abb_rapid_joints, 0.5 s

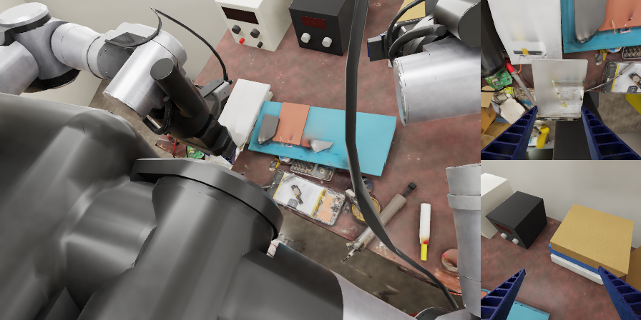R joints 0 -49 -13 -126 -51 60 -86, 448 -322 224, 79 21 -57, 27 -96 2, 103. L joints -72 32 -74 -119 68 92 -5, 209 17 101, 0 0 -100, -14 -99 0, 62. Camera 16 -334 705, 28 43 -86, 32 -88 -34
T_ROB_R: MoveAbsJ [-0.1,-48.9,-13.1,-126.0,-51.2,59.9,-85.9], vmax, fine, tool0;
T_ROB_R: g_MoveTo 103.4;
T_ROB_L: MoveAbsJ [-72.4,31.7,-74.4,-119.2,68.2,91.6,-5.2], vmax, fine, tool0;
T_ROB_L: g_MoveTo 62.0;

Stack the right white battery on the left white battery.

T_ROB_L: MoveAbsJ [-72.0,44.6,-74.5,-122.7,70.9,86.9,7.9], vmax, fine, tool0;
T_ROB_L: g_MoveTo 49.1;
